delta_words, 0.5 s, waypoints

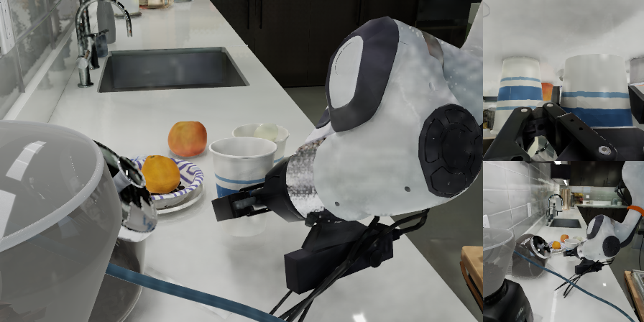R 4 340 621, -46 52 72, -85 -2 -53, 71. Camera 413, 0 41 91, 100 0 0

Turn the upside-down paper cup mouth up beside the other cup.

R left 13 down 34 away 6 tipaway 2 ccw 1 close 1
